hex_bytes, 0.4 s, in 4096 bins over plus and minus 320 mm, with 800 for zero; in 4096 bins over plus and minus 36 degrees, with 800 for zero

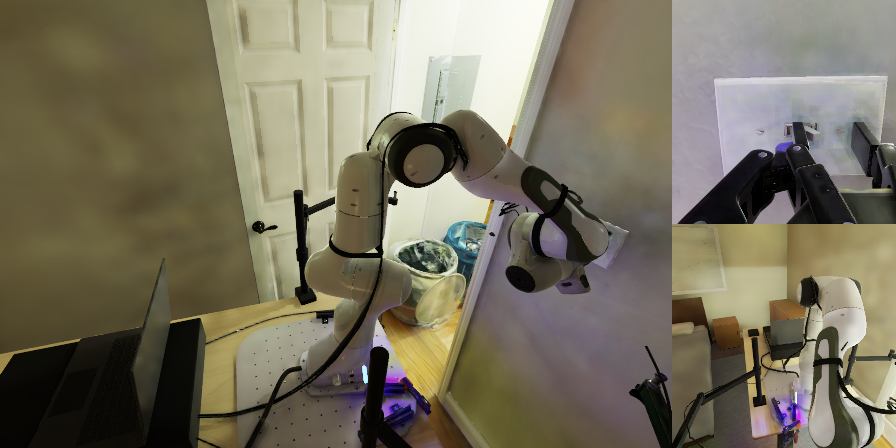R 719 494 707, 88 1 47, 1 -100 -1, 35. Camera 759, 0 53 85, 100 0 0

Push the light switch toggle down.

8007BD80C800800800945
